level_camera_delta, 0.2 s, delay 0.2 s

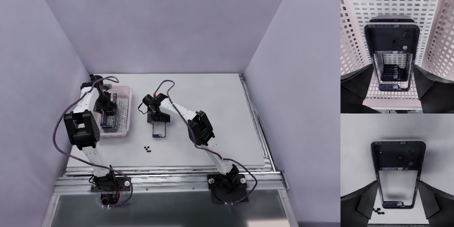R -63 920 499, -1 96 26, 100 0 2, 80. L -367 863 545, -2 97 25, 100 0 7, 80. Camera 961, 0 85 52, 100 -1 0

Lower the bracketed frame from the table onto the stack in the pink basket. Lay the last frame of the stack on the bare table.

R501518500500500500486 L499519499500499501486
